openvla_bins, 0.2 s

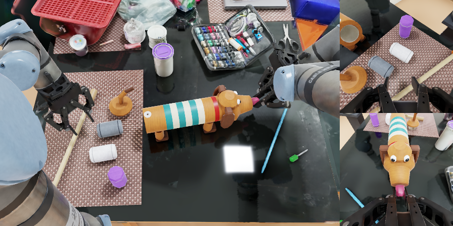R 251 -34 897, -55 48 68, -18 -86 47, 20. L -249 36 889, 34 71 62, -72 62 -31, 57. Camera 854, -2 -48 -88

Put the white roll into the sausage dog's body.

128 128 128 128 128 128 0 130 141 119 120 116 79 181
